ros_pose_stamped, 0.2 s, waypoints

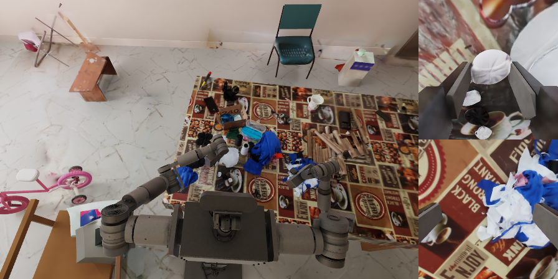R 373 -418 130, 28 0 -96, 62 -76 18, 80. L 484 30 44, -1 0 -100, 75 -66 0, 32. Camera -121 45 1331, 52 3 -86, 6 -100 0
right_pose: {position: {x: 0.3730, y: -0.4185, z: 0.1300}, orientation: {x: 0.930, y: 0.340, z: 0.131, w: 0.050}}
right_gripper: {position: 0.0800}
left_pose: {position: {x: 0.4839, y: 0.0302, z: 0.0444}, orientation: {x: 0.910, y: 0.414, z: -0.004, w: 0.001}}
left_gripper: {position: 0.0321}

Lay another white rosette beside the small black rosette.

right_pose: {position: {x: 0.3732, y: -0.4187, z: 0.1303}, orientation: {x: 0.930, y: 0.340, z: 0.131, w: 0.050}}
left_pose: {position: {x: 0.4505, y: 0.0120, z: 0.0375}, orientation: {x: 0.958, y: 0.287, z: -0.008, w: 0.005}}
left_gripper: {position: 0.0207}
